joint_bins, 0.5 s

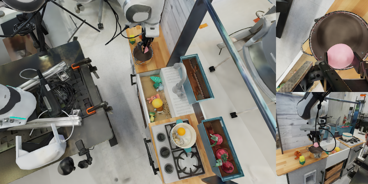R joints 39 71 -40 -71 39 119 57, 676 140 104, -16 -12 -98, 85 48 -20, 45. Camera 450 -341 883, 11 30 -95, 93 -35 0

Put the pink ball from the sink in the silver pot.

127 131 129 132 129 125 134 14
